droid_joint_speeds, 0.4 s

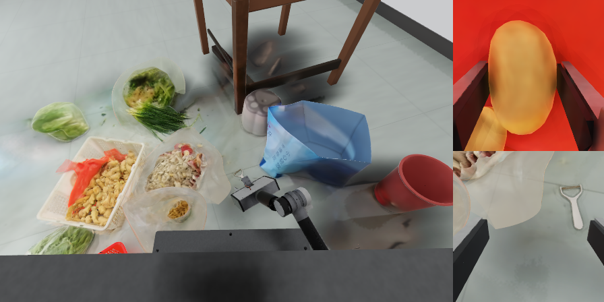R joints 91 -93 -115 -96 1 61 -6, 452 -53 297, 54 30 -79, 49 -87 0, 55. L joints -36 -95 90 -93 4 39 -70, 6 454 18, 0 0 -100, 94 -33 0, 34. Torso joints 147. Base. Camera 145 -3 1066, 53 1 -85, -1 -100 -3

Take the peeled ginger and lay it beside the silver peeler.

[0.00, 0.00, 0.00, 0.00, 0.00, 0.00, 0.00, 0.33, 0.00, 0.00, 0.00, 0.00, 0.00, 0.00, 0.00, 0.69, 0.000, 0.000, 0.000, 0.000]
